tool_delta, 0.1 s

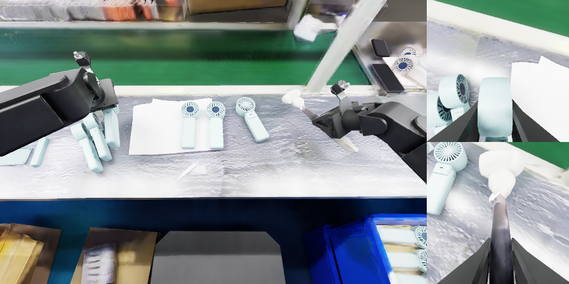R 326 471 347, -35 77 53, 84 0 55, 26. L -311 428 380, -14 86 49, 96 -1 29, 31. Base. Camera 549, 0 87 50, 100 0 0

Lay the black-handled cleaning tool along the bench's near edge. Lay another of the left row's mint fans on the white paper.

R502504495499500500474 L504500496500501500469
